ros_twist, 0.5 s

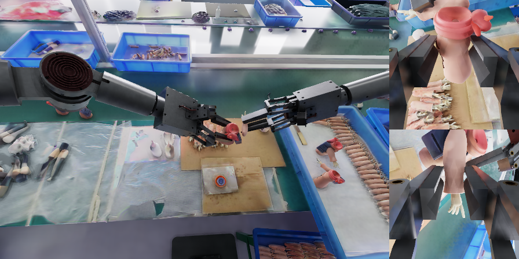R 444 -63 209, -2 89 -46, 27 45 85, 20. L 425 1 199, 5 -81 -58, -97 9 -21, 31. Camera 205 115 563, 53 -6 -85, -5 -100 4

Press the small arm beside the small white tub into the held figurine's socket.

right_twist: {linear: {x: -0.001, y: 0.005, z: -0.005}, angular: {x: -0.02, y: -0.05, z: 0.03}}
right_gripper: {position: 0.000}
left_twist: {linear: {x: 0.000, y: 0.000, z: 0.000}, angular: {x: 0.00, y: 0.00, z: 0.00}}
left_gripper: {position: 0.000}
